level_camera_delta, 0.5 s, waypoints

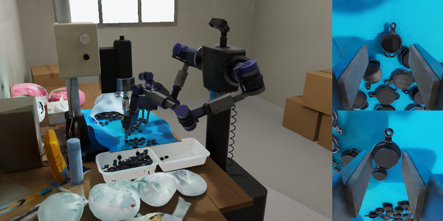R -146 782 1938, -10 94 -34, 97 1 -26, 25. L -239 788 1704, -21 97 7, 30 0 95, 36. Camera 930, 0 34 94, 100 0 0

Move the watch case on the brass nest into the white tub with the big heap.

R500500500500500500489 L500510506500458494501
